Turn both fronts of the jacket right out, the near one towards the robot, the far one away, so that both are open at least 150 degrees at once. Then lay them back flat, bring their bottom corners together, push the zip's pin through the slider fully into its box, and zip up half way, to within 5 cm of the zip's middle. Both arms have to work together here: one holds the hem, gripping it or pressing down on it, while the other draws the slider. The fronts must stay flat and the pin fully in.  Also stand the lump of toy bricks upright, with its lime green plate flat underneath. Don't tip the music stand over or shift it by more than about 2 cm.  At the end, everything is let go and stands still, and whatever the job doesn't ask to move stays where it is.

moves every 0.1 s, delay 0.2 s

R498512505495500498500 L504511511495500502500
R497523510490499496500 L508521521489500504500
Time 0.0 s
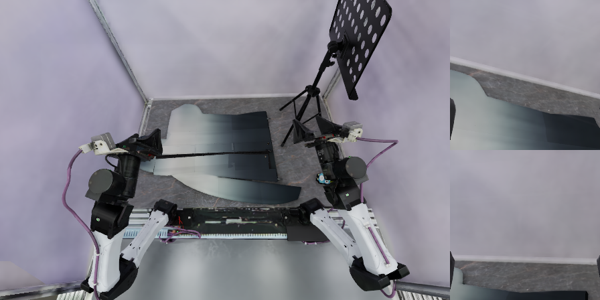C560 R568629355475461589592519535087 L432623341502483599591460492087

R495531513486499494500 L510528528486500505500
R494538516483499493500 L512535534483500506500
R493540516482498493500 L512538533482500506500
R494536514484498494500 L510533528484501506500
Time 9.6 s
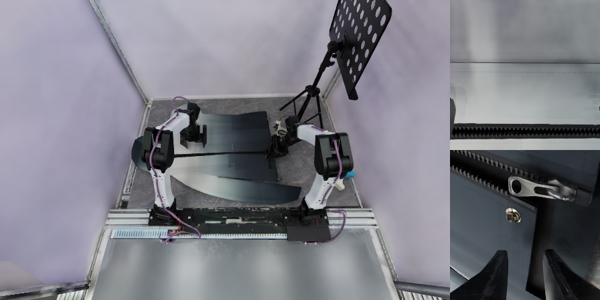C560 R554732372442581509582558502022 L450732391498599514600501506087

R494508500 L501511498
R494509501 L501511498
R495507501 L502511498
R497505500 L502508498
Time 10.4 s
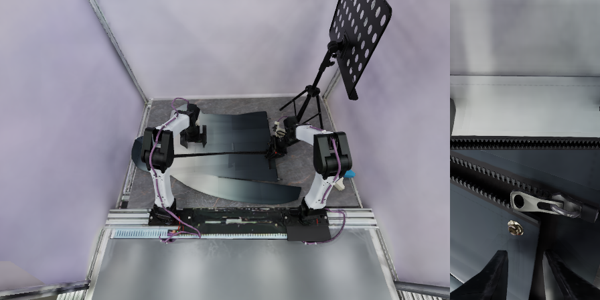C560 R552733372442581509581558501022 L450734391498599516600501506087

R499505499 L500505496
R501505499 L500504496
R501505499 L500504496
R502505499 L500504496
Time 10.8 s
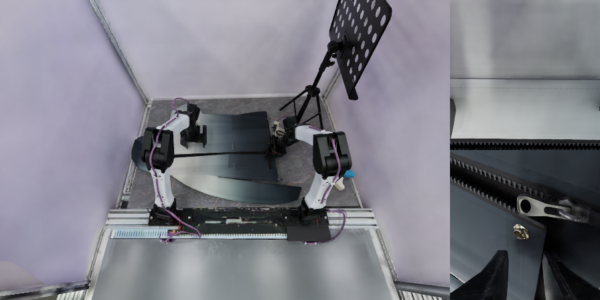C560 R551733372441581509581559500022 L450734392498599516600501506087

R502505499 L500504496
R502505499 L500504496
R502505499 L500504496
R502505499 L500504496
R502505499 L500504496
R502505499 L500504496
R502505499500499498478 L500504496
R502505499500499498478 L500504496
R501503499500499499486 L500504496
R502503499500499498488 L500504496
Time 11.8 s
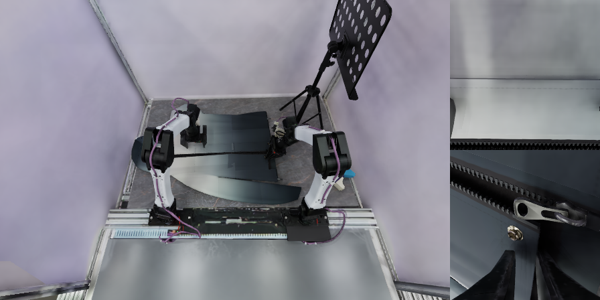C560 R551734372442581509581559500012 L450734392498599516600501506087

R502502499500499498488 L500504496
R502502499500499499489 L500504496
R501493500508499499490 L500504496
R501484502516499499490 L500504496
R501480501523500500490 L500504496
R502478501528499499490 L500504496
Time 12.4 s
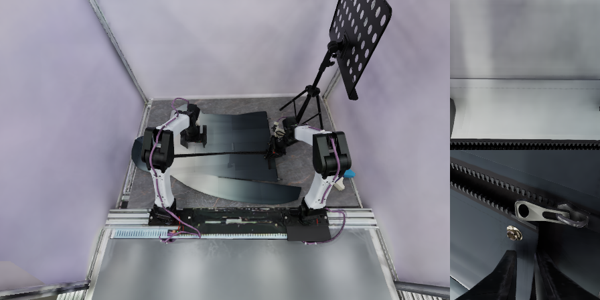C560 R551734372441580512581559500012 L450734392498599516600501506087

R502477501528499500490 L500504496
R501476501529499500490 L500504497
R500475501529499501490 L500504497
R499475501530499501490 L499504497
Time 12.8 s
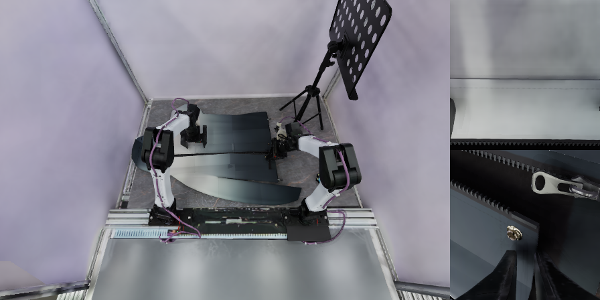C560 R552731370443576532582555514012 L450734391498599516600501506087

R498474500530499502490 L499504497
R497475500530498502490 L499504497
R497475499530498502490 L499504498
R497476498530498502490 L499504498
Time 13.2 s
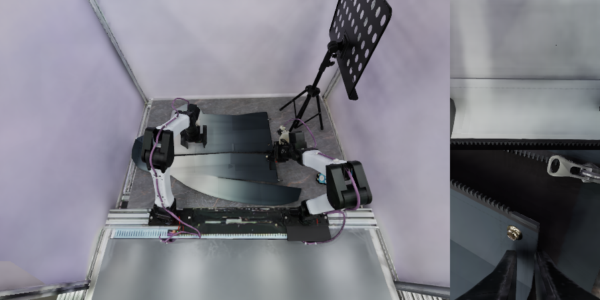C560 R553727369444565551583549527012 L450734391499599516600501506087

R497477497530498502490 L499504498
R497478496530498502490 L499504498
R497479496530497502490 L499493500
R497481495530497501490 L499482501
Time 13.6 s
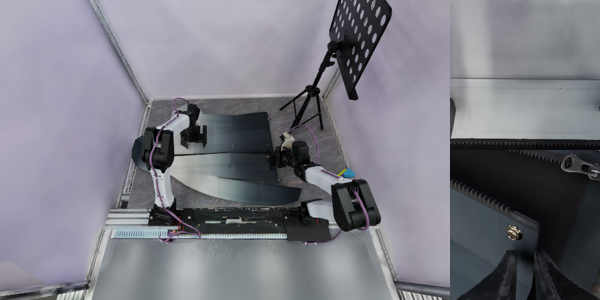C560 R553724366444549567583541539012 L450734391499599516600501506087

R497483498522497501490 L499471504
R497485500515497500490 L499460507
R496484504509498501490 L499462498503500500500
R496483505508498501490 L499469486506500499500
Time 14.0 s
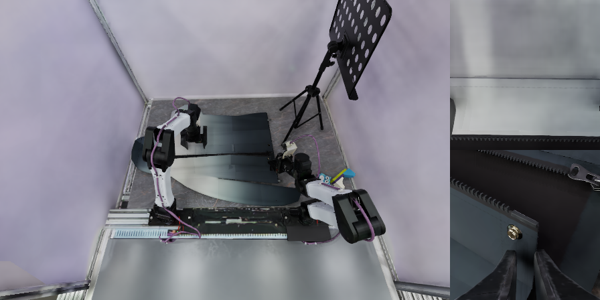C560 R553723364444536575582532546012 L450732389497600510600502505087

R497483506508498501490 L499476485505500499500
R497483506507498502490 L500475483507500499500
R497484505507498502490 L502471494511499498500
R497485505506499502490 L501475491511498498500
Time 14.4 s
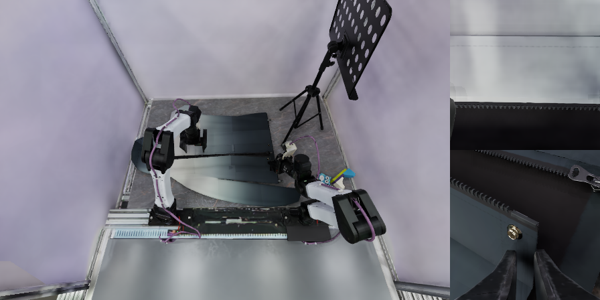C560 R553723364444535575582531547012 L450731382496600505600504503087

R498488504504499502490 L501475498511498498500
R500493504 L502476504512497498500
R500496503 L502478506512497497500
R500498502 L501479504511497498500
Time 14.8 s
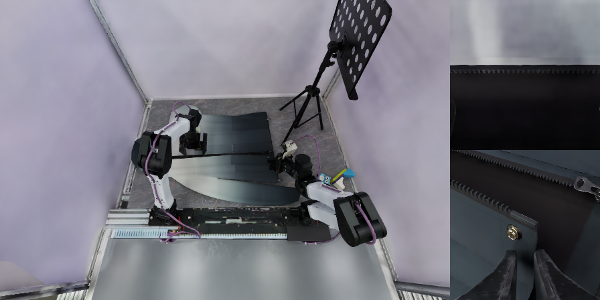C560 R552720364442531575581530551012 L450730376496600505600504503087

R501499502 L501478504511498498500
R501499502 L502477507512498497500
R501499502 L502478506511498497500
R501499502 L501478506511497498500
